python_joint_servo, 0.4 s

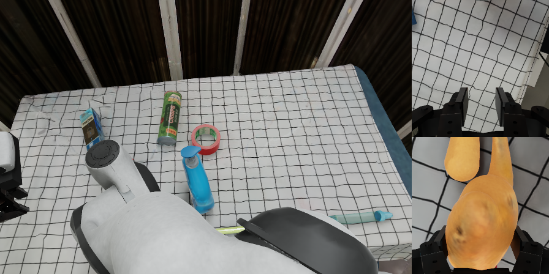R joints 78 32 -27 -118 24 144 149, 371 203 52, 0 0 -100, -35 94 0, 57. L joints 45 -41 -18 -152 -13 112 62, 309 387 312, 0 0 -100, -95 -31 0, 28. Camera 120 20 851, 50 -4 -87, -8 -100 0
right.servo_j([1.369, 0.554, -0.476, -2.061, 0.426, 2.516, 2.596])
right.gripper.move(0.057)
left.servo_j([0.782, -0.722, -0.320, -2.652, -0.229, 1.947, 1.089])
left.gripper.move(0.028)

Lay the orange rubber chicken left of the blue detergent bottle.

right.servo_j([1.367, 0.555, -0.474, -2.061, 0.429, 2.518, 2.594])
right.gripper.move(0.085)
